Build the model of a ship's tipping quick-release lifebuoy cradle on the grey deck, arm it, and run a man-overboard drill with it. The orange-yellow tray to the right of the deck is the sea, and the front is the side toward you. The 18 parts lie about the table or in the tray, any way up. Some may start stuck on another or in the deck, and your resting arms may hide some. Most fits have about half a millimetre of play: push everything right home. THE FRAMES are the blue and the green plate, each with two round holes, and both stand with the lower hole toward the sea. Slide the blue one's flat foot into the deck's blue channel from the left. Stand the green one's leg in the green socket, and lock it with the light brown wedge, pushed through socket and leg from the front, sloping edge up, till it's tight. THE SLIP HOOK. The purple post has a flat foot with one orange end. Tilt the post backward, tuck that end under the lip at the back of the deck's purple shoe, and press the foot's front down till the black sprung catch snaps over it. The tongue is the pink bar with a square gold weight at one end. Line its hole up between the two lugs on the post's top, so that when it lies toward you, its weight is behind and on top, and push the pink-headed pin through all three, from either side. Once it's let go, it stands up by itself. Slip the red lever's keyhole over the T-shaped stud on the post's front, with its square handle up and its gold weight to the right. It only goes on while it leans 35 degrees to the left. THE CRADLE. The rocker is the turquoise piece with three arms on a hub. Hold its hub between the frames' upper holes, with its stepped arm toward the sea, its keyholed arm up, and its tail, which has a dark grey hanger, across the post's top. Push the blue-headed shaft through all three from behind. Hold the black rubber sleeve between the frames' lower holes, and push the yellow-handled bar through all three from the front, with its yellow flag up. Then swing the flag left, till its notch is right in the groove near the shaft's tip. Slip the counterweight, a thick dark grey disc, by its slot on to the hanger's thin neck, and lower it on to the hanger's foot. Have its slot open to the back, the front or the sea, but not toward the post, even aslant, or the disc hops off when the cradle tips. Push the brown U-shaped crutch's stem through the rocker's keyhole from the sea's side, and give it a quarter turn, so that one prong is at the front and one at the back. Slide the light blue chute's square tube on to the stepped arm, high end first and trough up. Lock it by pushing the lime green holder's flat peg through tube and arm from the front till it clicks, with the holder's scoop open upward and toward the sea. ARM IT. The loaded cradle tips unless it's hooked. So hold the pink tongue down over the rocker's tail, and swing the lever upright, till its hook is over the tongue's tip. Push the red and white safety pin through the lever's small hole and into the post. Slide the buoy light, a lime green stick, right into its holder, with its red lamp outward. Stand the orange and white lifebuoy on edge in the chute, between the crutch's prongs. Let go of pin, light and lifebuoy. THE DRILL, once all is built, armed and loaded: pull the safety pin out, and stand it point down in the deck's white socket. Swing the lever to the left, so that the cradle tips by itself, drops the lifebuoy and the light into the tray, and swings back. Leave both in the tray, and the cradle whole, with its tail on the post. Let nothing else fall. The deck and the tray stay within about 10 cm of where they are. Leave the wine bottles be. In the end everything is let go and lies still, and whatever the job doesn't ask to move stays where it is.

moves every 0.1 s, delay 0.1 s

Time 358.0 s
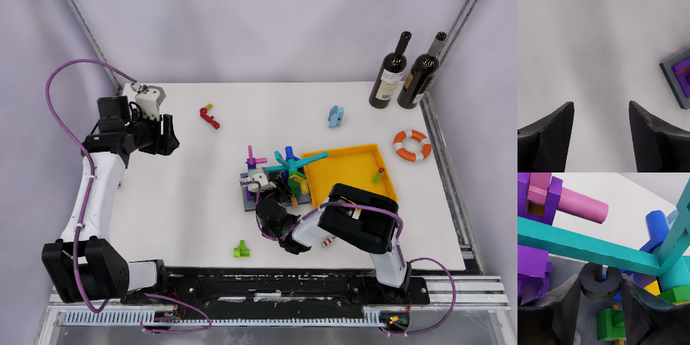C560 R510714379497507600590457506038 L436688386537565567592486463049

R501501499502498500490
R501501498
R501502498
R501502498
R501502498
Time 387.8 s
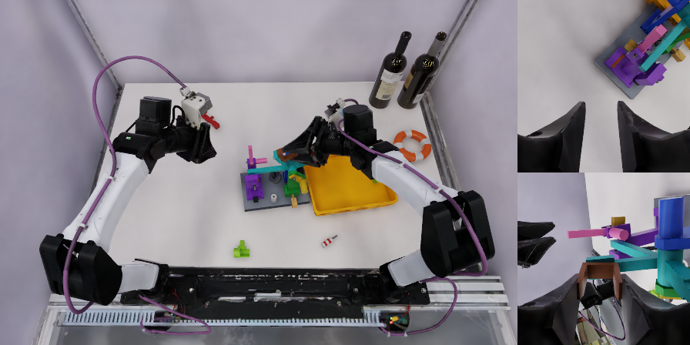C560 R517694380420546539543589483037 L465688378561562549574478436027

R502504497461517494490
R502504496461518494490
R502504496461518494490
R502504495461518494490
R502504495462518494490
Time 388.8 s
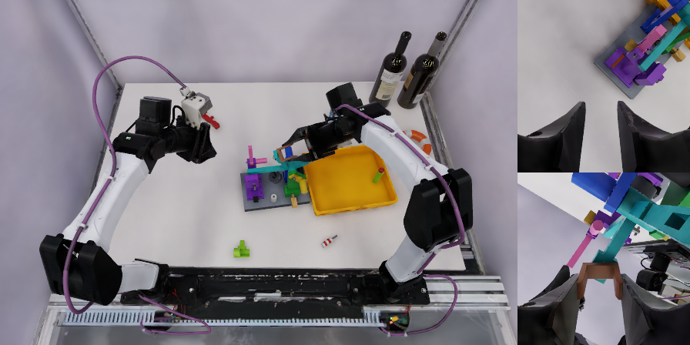C560 R518696375439578510530535411037 L465688378561562549574478436027

R503502494465517494490
R503502494467516495490
R503502495476513496490
R502502495483509498490
R502501496489506499490
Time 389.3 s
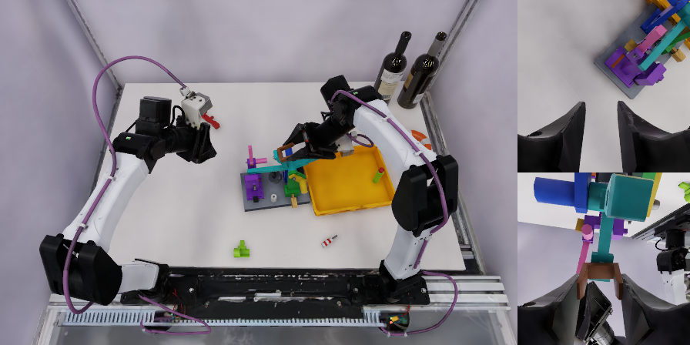C560 R518695373444582495517506402037 L465688378561562549574478436027

R502501497492504499490
R502501497493502499490
R502501497494502499490
R502501498495501499490
R502501498497501500490
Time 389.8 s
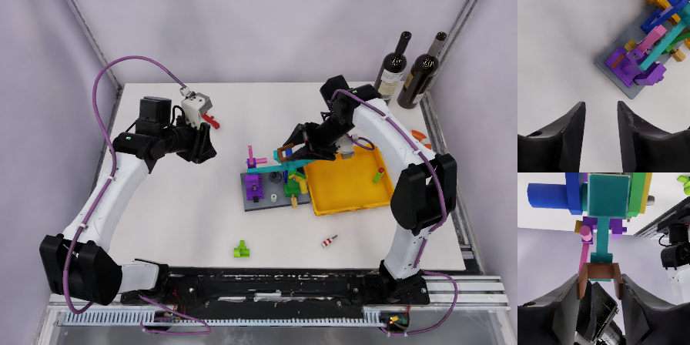C560 R518695373444583493514501401037 L465688378561562549574478436027

R502501498
R502501498
R502501499
R502501499
R501501499
R501501498
R500501498
hold
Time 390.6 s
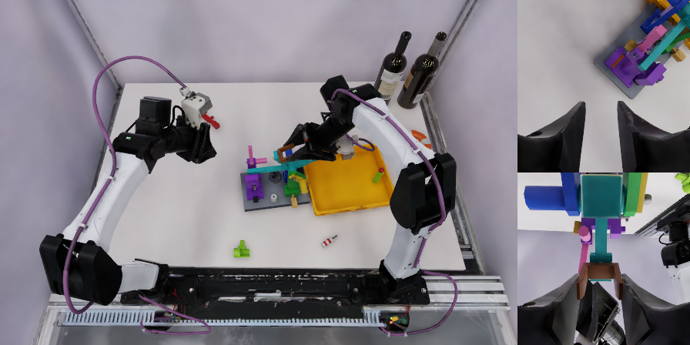C560 R519695373444582492513499401037 L465688378561562549574478436027

hold
hold
hold
R501500499500500499528
R501500500500500499528
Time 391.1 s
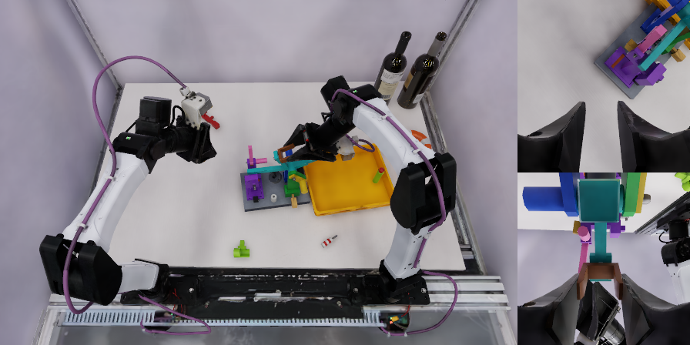C560 R519695372443582491513499401037 L465688378561562549574478436027

R501500500500500499527
R500497501
R499497501
R499496501
R499496501
R499496501
R499496501
R499496502
R499496502
R499497502
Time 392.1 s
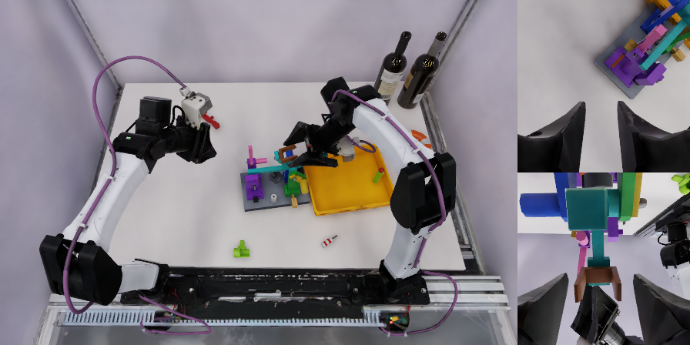C560 R519696372444583491513498401064 L465688378561562549574478436027

R499498501
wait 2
R505496501
R510493501
R515489502
R518487501
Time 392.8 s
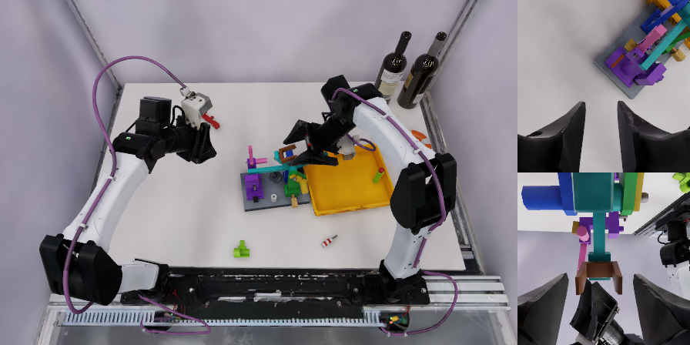C560 R520694372444583491514499401064 L465688378561562549574478436027

R521486502
R522486501
R520487500
R520488499
R515492498
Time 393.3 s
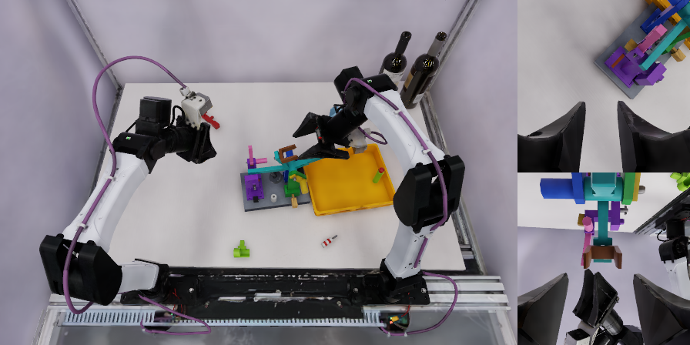C560 R526688374444583493513501401064 L465688378561562549574478436027

R511496498497500500500
R506499497497500501500
R504500498
R503501499
R503501500
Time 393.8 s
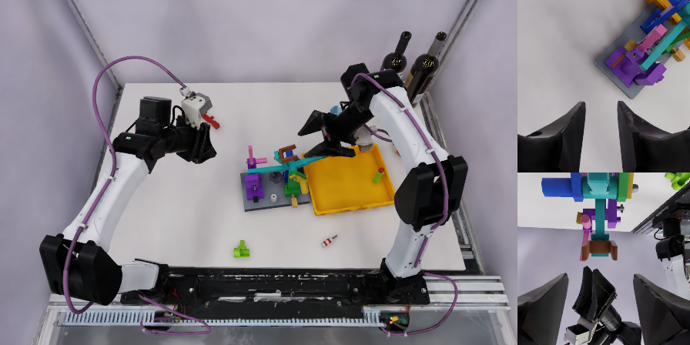C560 R528687373445583492514500401064 L465688378561562549574478436027

R503501500
R503501500
hold
hold
R499502499
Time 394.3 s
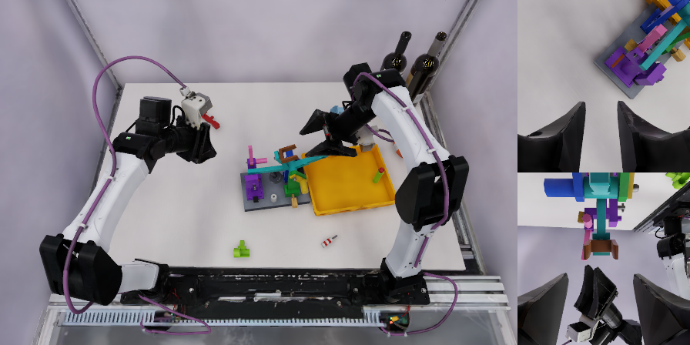C560 R529686374444582492513500401064 L465688378561562549574478436027

R499502499
R500503499
R500502499
R500502499
hold
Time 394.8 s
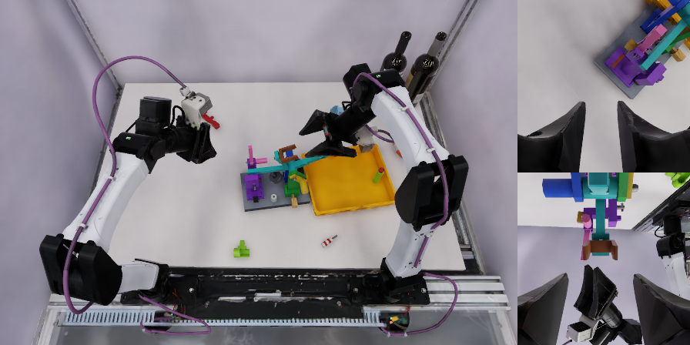C560 R529687374444582491513499401064 L465688378561562549574478436027

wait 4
R508495505503498499500
R516491511506496498500
R522492527517487494500
R525495541527479489500
R526504551535470483500
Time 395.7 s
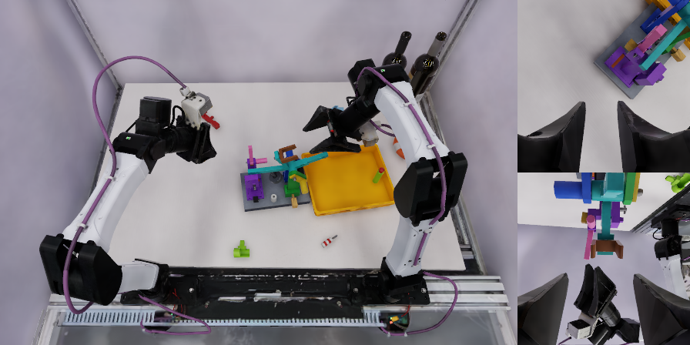C560 R534685380446584495521508402064 L465688378561562549574478436027

R527513554538466479500
R532521555538464475500
R538524556538464472500
R543527561538463469500
R547529567539462466500
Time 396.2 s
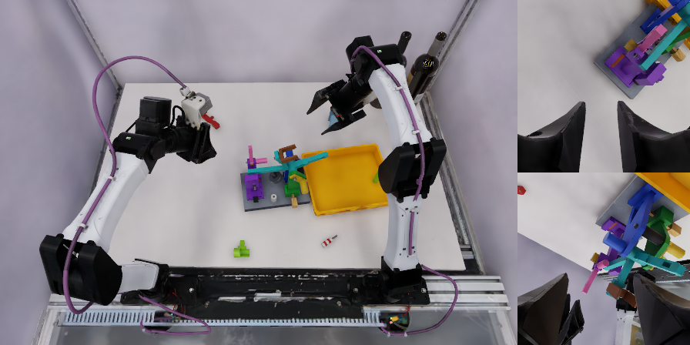C560 R543694401464592513561533428064 L465688378561562549574478436027

R551532573538461463500
R554534577537462460500
R556532579534464459500
R557529581533466458500
R550523572528473464500
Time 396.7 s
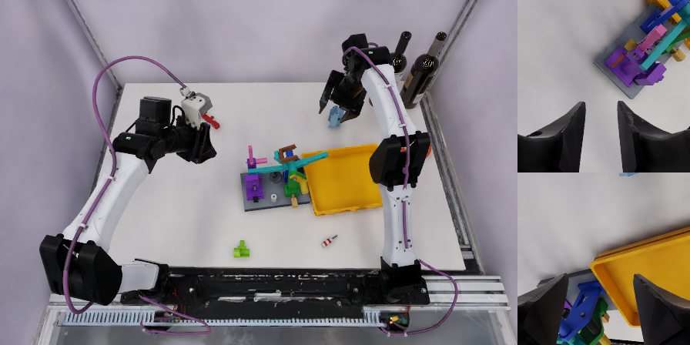C560 R557708422487594531593523471064 L465688378561562549574478436027

R542518564524479470500
R527509544517489481500
R516503529512497489500
R509497519509501494500
R507493516508502496500
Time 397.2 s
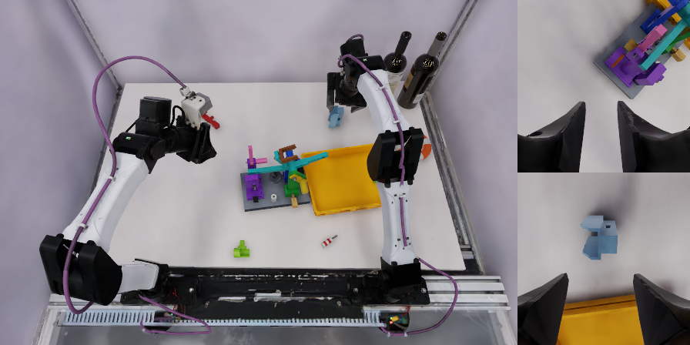C560 R566717436500590543600502495064 L465688378561562549574478436027

R506490515509502496500
R506489515508502497500
R506489514508502497500
R506484515509502497500
R505485514508501497500
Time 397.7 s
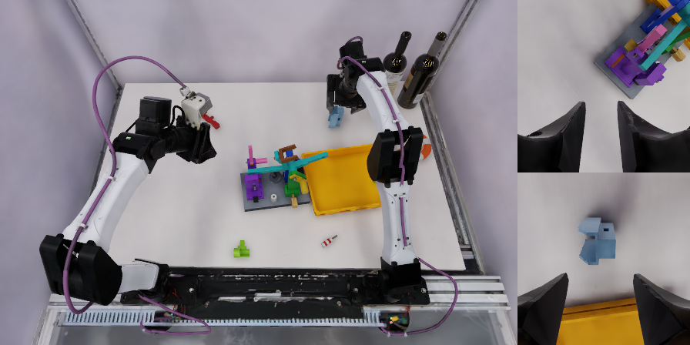C560 R567718437502590545600501494064 L465688378561562549574478436027

R504486511507501498500
R503487507505501499500
R501490504504500500500
R500492501
R500493500
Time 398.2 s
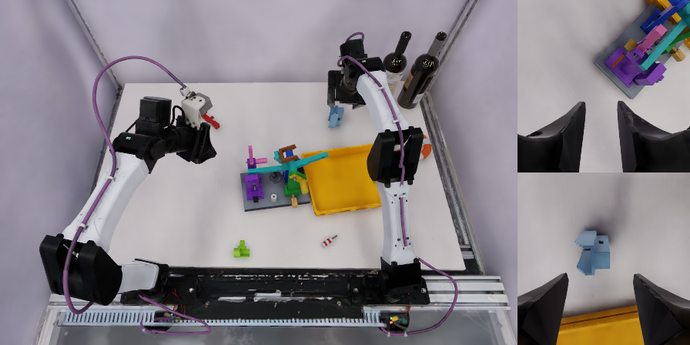C560 R568716441504587550600499493064 L465688378561562549574478436027

R500494498
R500495496
R500497496
R500499497
R500502498
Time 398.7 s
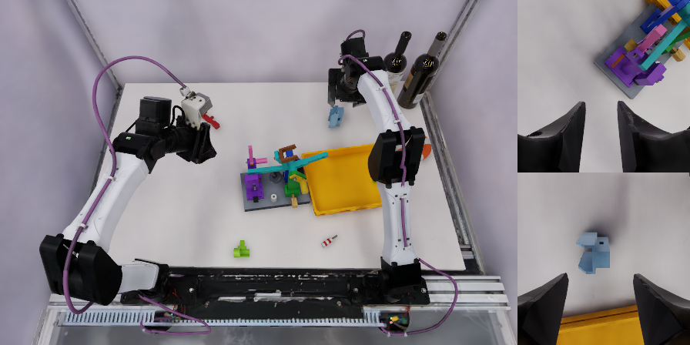C560 R568714441504586551600500494064 L465688378561562549574478436027

R500504499
R500504499
R499502500
R499501500
R498501500
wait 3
R500503501500500500474
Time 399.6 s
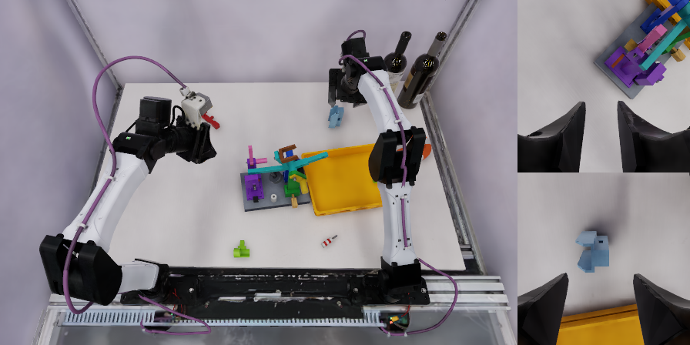C560 R568715440503586550600500494064 L465688378561562549574478436027

R500505501500500500474
R500512503500500500480
R500520505
R500526507
R501528508
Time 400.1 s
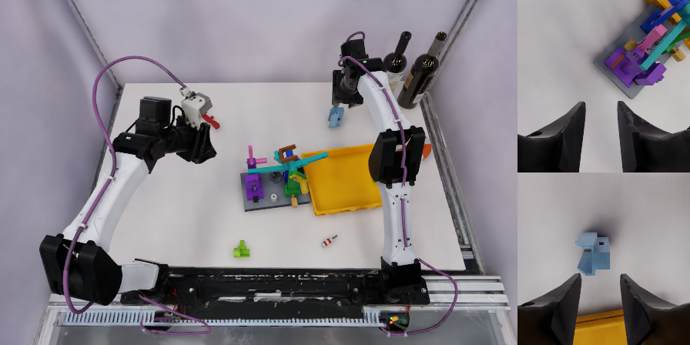C560 R568717441503586550600500494038 L465688378561562549574478436027

R501525508
R501525507
R501521504
R501519503
R501519501
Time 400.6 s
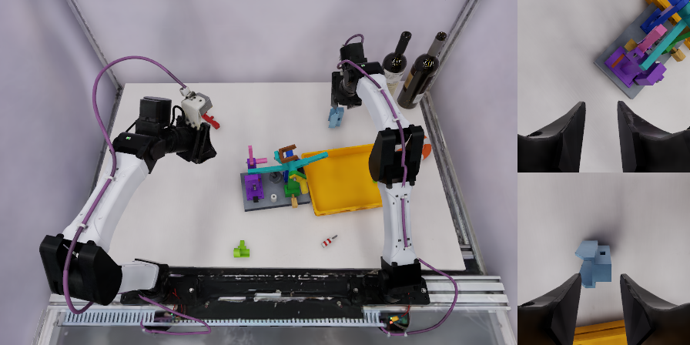C560 R568719443503585553600501494038 L465688378561562549574478436027

R501519500497500500500
R501518500497500500500
R501518500497500500500
R502518500497500500500
R501517499497500499500
R501513498497500499500
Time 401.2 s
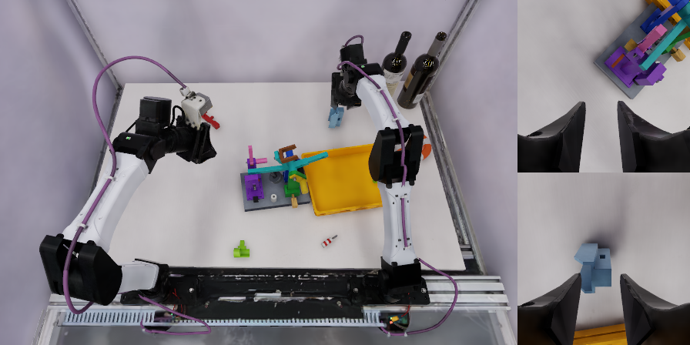C560 R568722443503586552600501494038 L465688378561562549574478436027

R500506499
hold
R500496500
R500495500
R500495500
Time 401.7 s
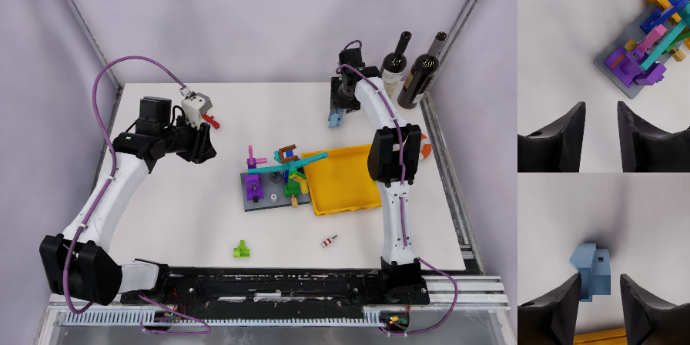C560 R568726443503587550600500494038 L465688378561562549574478436027

R500495500
R500495500
R500495500
R500495500
R500495500
R500495500
R500495501501500500461
R500495501501500500461
R500496501501500500474
R499497501501500500480
R499497501501500500480
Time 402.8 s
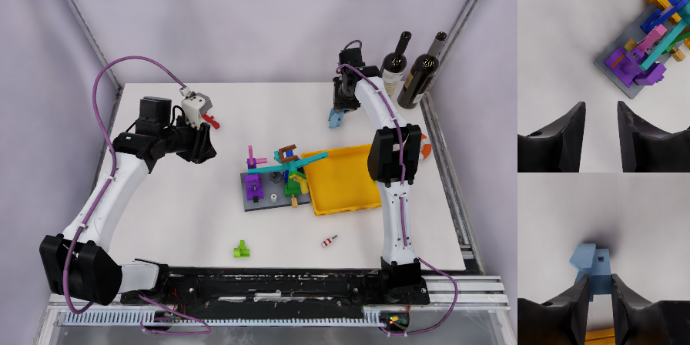C560 R568725443503587550600500494020 L465688378561562549574478436027

R499497501501500500480
R500497501
R500497501
R500497501
R499497501
R500497501
R500497501
R500497501
R499498501
R500498501
R500498501
R500498501
R500498501
R500498501
R501491499500500501490
R501484497499499502490
R505471486496497509490
R509464472492495517490
R514465444487492531490
R518462424484490542490
R510461410486489550490
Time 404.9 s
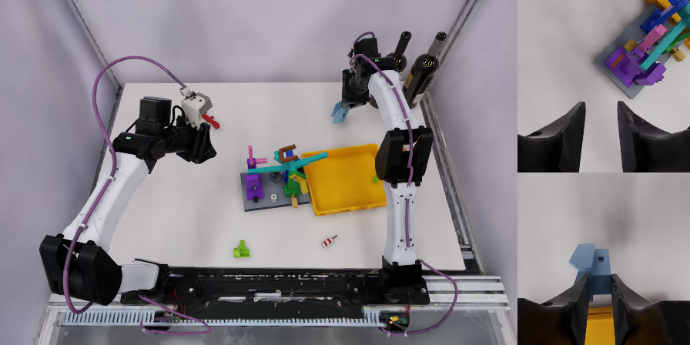C560 R574714433485588545598519496020 L465688378561562549574478436027

R497458409490489554490
R481461411494489556490
R473461415497490557490
R467462425501492554490
R469460434504494550490
